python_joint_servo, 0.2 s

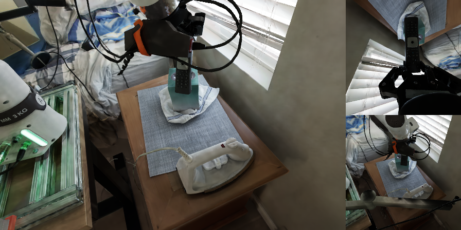R joints -8 -7 -9 -149 70 141 -119, 484 -46 322, 45 49 -74, -72 69 2, 51. Camera 295 -491 542, 16 65 -74, 91 -38 -14
arm.servo_j([-0.138, -0.116, -0.156, -2.604, 1.222, 2.469, -2.079])
arm.gripper.move(0.051)

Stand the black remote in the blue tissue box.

arm.servo_j([-0.131, -0.122, -0.196, -2.600, 1.326, 2.287, -2.265])
arm.gripper.move(0.011)
